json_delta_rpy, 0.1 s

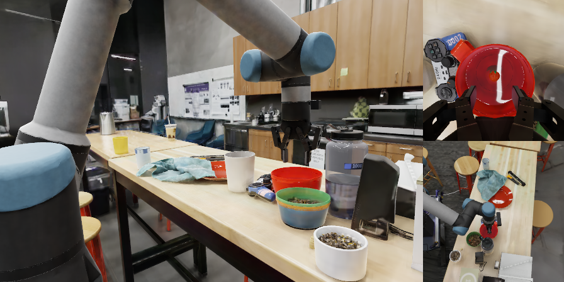R 586 -150 124, 0 0 -100, 0 -100 0, 50. Camera -105 -403 291, 77 61 -15, 62 -79 -5

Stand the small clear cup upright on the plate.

{}
